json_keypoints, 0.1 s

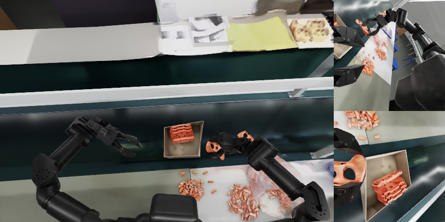R 437 -211 146, 10 58 -81, 99 -16 1, 68. L 349 179 295, -33 -87 -37, -74 48 -47, 45. Camera 61 22 1287, 46 2 -89, 7 -100 1
{"right": {"points": [424.3, -281.0, 242.6, 393.1, -204.3, 145.2, 480.4, -218.2, 146.4]}, "left": {"points": [388.6, 283.3, 339.1, 325.0, 194.5, 279.8, 373.2, 163.4, 310.4]}}

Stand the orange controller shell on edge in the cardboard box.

{"right": {"points": [410.8, -270.5, 245.4, 381.9, -192.0, 152.4, 452.1, -193.3, 156.1]}, "left": {"points": [385.7, 278.6, 335.9, 322.1, 189.5, 277.1, 369.7, 158.9, 306.9]}}
